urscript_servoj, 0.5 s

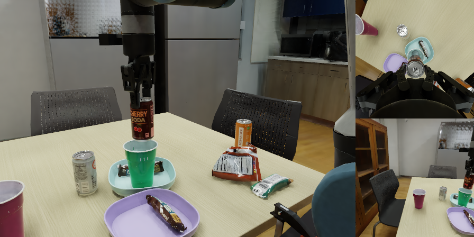R joints -189 -77 103 -116 -90 -39, 561 42 247, -1 0 -100, 49 -87 0, 54. Camera 17 401 389, 72 -63 -28, -66 -75 0
servoj([-3.3073, -1.3417, 1.7975, -2.0179, -1.5699, -0.6811])
rq_move(93)

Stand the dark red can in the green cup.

servoj([-3.3047, -1.3311, 1.7920, -2.0321, -1.5659, -0.6891])
rq_move(213)
